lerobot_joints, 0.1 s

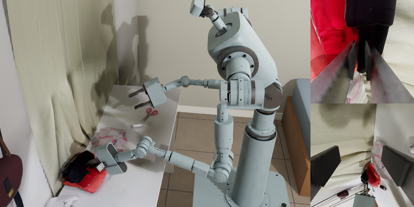R joints 121 -105 -91 -99 27 28 54, 650 -120 160, 89 29 -35, -37 4 -93, 72. L joints -125 -93 102 -105 0 42 -86, 773 328 89, 83 -20 -53, 51 -12 85, 13. Base. Head 0 66. Camera 291 1530 1298, 12 -82 -56, -99 -14 0
{"right_j1.pos": 120.9, "right_j2.pos": -104.9, "right_j3.pos": -91.2, "right_j4.pos": -99.1, "right_j5.pos": 27.0, "right_j6.pos": 27.6, "right_j7.pos": 53.6, "right_grip.pos": 82, "left_j1.pos": -124.6, "left_j2.pos": -92.8, "left_j3.pos": 101.9, "left_j4.pos": -104.6, "left_j5.pos": 0.5, "left_j6.pos": 41.7, "left_j7.pos": -86.4, "left_grip.pos": 15, "forward.pos": 0.0, "left.pos": 0.0, "turn_left.pos": 0.0, "pan.pos": 0.0, "tilt.pos": 66.0}

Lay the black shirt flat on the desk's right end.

{"right_j1.pos": 121.5, "right_j2.pos": -102.7, "right_j3.pos": -92.8, "right_j4.pos": -99.5, "right_j5.pos": 24.3, "right_j6.pos": 27.5, "right_j7.pos": 58.5, "right_grip.pos": 80, "left_j1.pos": -125.7, "left_j2.pos": -92.8, "left_j3.pos": 102.2, "left_j4.pos": -108.4, "left_j5.pos": 1.2, "left_j6.pos": 47.8, "left_j7.pos": -87.1, "left_grip.pos": 0, "forward.pos": -0.1, "left.pos": -0.2, "turn_left.pos": 0.0, "pan.pos": 0.0, "tilt.pos": 66.0}
